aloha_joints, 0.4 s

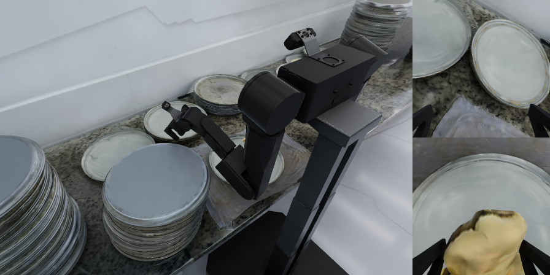R joints -17 36 56 -107 -34 36 48, 235 -37 111, -2 63 -77, 100 0 -3, 76. L joints 6 7 10 114 6 15 -70, 438 235 219, 76 1 -65, 31 -89 35, 99. Camera -329 640 892, 61 -45 -66, -59 -80 0
[0.112, 0.115, 0.175, 1.984, 0.112, 0.261, -1.217, 0.99, -0.304, 0.620, 0.971, -1.866, -0.588, 0.627, 0.839, 0.76]

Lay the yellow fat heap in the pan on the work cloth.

[0.112, 0.115, 0.175, 1.984, 0.112, 0.261, -1.217, 0.99, -0.355, 0.424, 1.082, -1.789, -0.525, 0.519, 1.183, 0.73]
